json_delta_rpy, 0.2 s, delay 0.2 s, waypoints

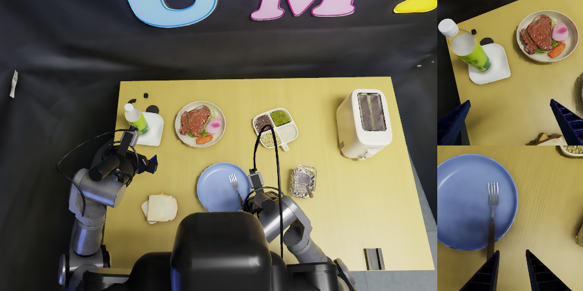R 277 -151 134, 42 12 -90, 27 -96 0, 34. L 430 235 229, 65 -19 -74, -37 -93 -8, 103. Camera 62 -29 1247, 35 0 -94, -3 -100 -1

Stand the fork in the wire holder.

{"right": {"position": {"x": -25.3, "y": 11.7, "z": -29.4}, "rotation": {"roll": -1.3, "pitch": 4.4, "yaw": 1.9}}, "left": {"position": {"x": -2.2, "y": 4.4, "z": -0.7}, "rotation": {"roll": 1.3, "pitch": 2.2, "yaw": -2.3}}}
